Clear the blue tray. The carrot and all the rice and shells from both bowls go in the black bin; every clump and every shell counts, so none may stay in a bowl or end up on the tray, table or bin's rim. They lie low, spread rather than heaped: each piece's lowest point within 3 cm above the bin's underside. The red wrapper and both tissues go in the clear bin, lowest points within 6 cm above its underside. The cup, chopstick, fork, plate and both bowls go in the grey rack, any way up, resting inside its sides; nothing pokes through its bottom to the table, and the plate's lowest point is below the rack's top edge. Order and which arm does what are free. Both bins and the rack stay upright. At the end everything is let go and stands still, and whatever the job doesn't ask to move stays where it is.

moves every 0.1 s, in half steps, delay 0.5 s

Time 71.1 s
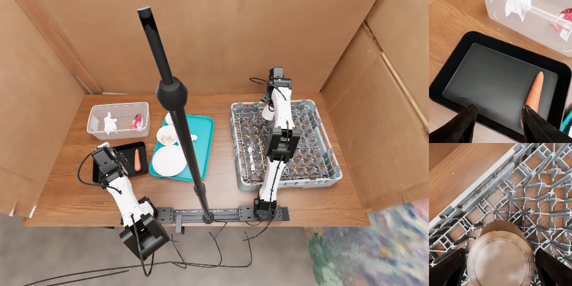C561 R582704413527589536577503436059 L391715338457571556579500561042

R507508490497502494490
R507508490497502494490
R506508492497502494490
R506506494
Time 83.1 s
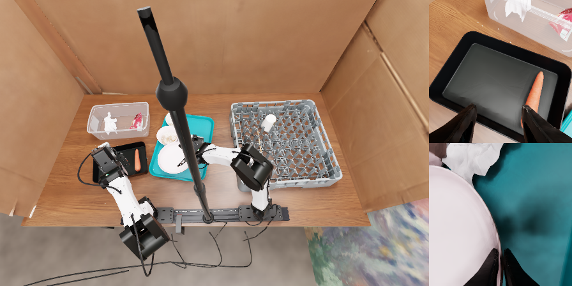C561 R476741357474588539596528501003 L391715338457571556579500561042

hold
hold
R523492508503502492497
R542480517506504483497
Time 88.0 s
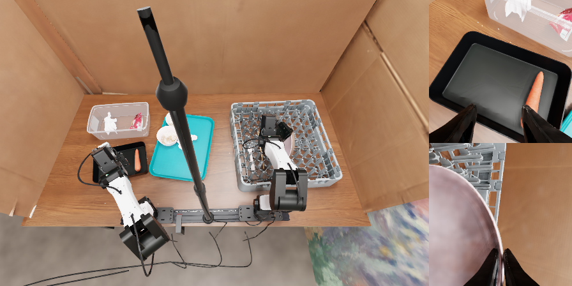C561 R597704375581538545536408513003 L391715338457571556579500561042

R501526484492502497500
R501520487493502496500
R501512490494502497500
R500506494
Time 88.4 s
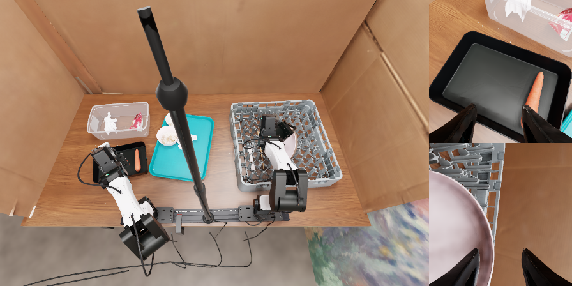C561 R597704375581537545536407512035 L391715338457571556579500561042

R500504497
R499504499
R499506499
R500506500
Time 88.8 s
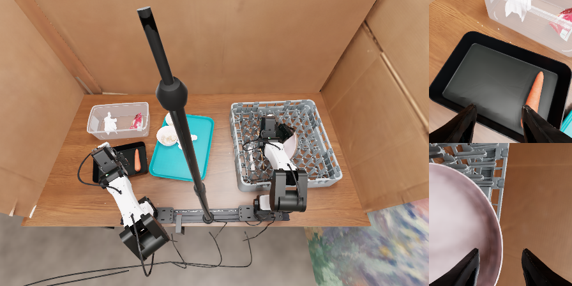C561 R597706373581538544535408514035 L391715338457571556579500561042

R500504500
R500504500
R499504501
hold
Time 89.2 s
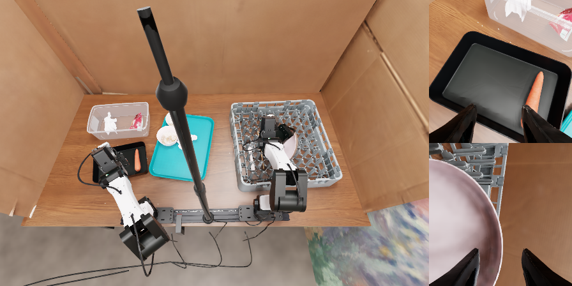C561 R598706373582537543535407514035 L391715338457571556579500561042

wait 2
R480474492508502500500 L513506524501506493500
R459444482517502500500 L526514548503510489500
R442426470527504504500 L548510582507520487500
R438410463537508508500 L564500600511528486500
R470424453554520531500 L577490610514538486493
R503444446567532552500 L582484616517544486493
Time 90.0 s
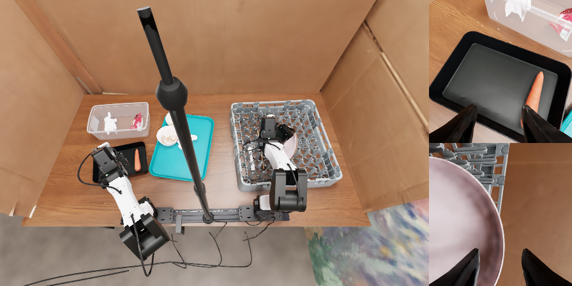C561 R597708371582539542534408518035 L391716339457571556579500561042

R518458439577538568500 L592492623514548483494
R515468439579540576500 L596504627510548482500
R507480436577538579500 L599514627507548482500
R503494435572536580500 L598516623508548483500
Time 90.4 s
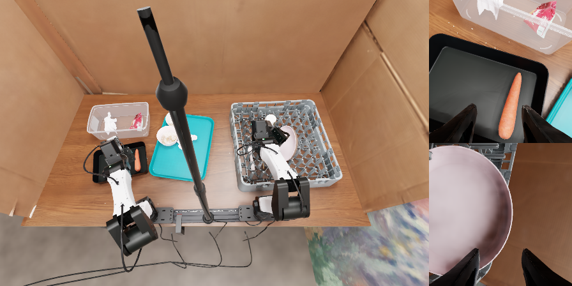C561 R588704364581541542535409520035 L399719351469572562586495550040

R498498436569534580500 L579538588503532489500
R496506436565530579500 L560562554497516492500
R490508442560526576505 L541554527496506496500
R484506448557520573505 L528542511496502496500
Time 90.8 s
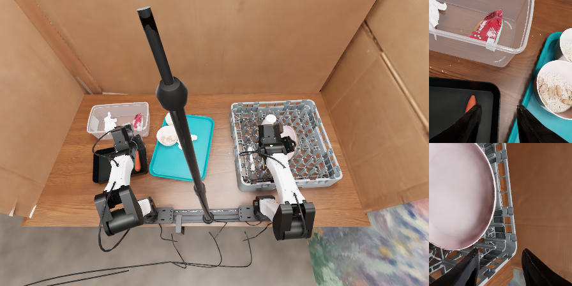C561 R592699349576553539562424481035 L413721374493570571596485524033

R482506470545510562500 L516526501
R480508492534498551500 L511522494
R477506511524488535500 L508522491493500499500
R476498518518486521500 L508520491
